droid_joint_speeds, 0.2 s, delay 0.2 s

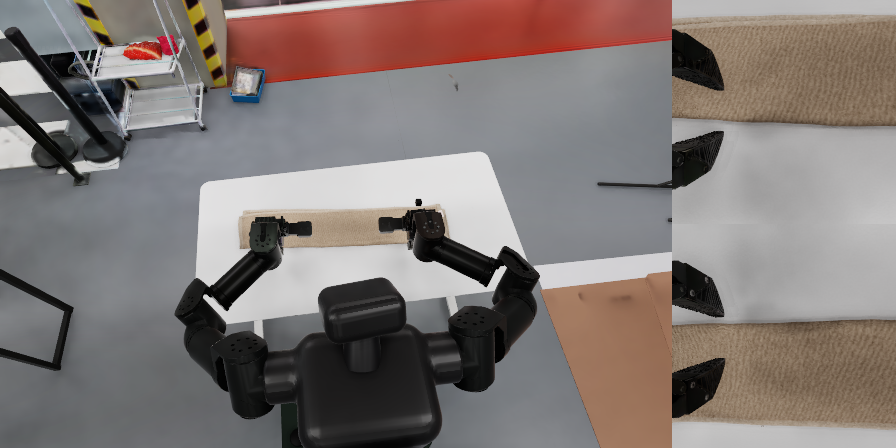R joints -46 -47 65 -105 25 56 66, 496 -256 41, 25 -2 -97, 97 -7 25, 47. L joints -46 38 -60 -95 -36 43 -73, 528 207 39, 25 -2 -97, -97 7 -25, 47. Camera -124 46 1348, 47 -3 -88, -11 -99 -2

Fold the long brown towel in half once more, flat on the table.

[0.05, 0.03, 0.00, 0.04, 0.00, -0.02, -0.06, 0.60, 0.02, -0.01, 0.00, 0.07, 0.02, -0.05, 0.06, 0.60]
